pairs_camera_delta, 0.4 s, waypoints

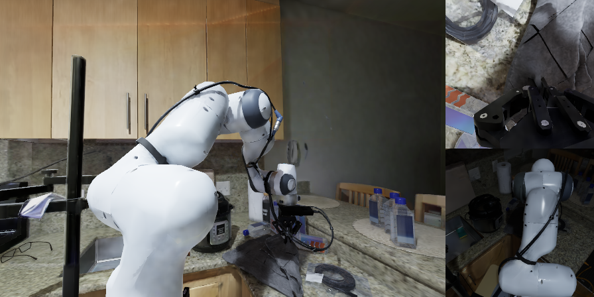R 291 415 804, 2 100 -6, -100 1 0, 10. Camera 480, -2 -100 4

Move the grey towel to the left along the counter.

position x=+3 y=+28 z=+2 rotation rx=+0.8 ry=+0.2 rz=-0.3 grip=-10
